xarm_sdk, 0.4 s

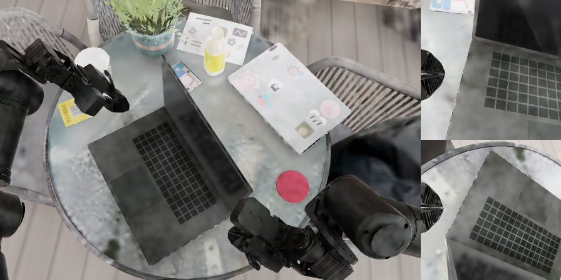R 218 -87 122, 21 44 -87, 85 -53 -7, 0. L 557 187 62, 2 -48 -88, -62 68 -39, 0. Camera 148 0 855, 36 -5 -93, -2 -100 4
right.set_servo_cartesian([217.9, -86.9, 122.1, -175.6, -29.0, 56.0])
right.set_gripper_position(0)
left.set_servo_cartesian([557.1, 186.8, 62.0, -156.0, -16.6, -144.7])
left.set_gripper_position(0)

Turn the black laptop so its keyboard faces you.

right.set_servo_cartesian([206.7, -60.5, 84.6, -175.8, -27.4, 50.9])
left.set_servo_cartesian([555.1, 182.9, 56.1, -157.2, -13.6, -150.3])
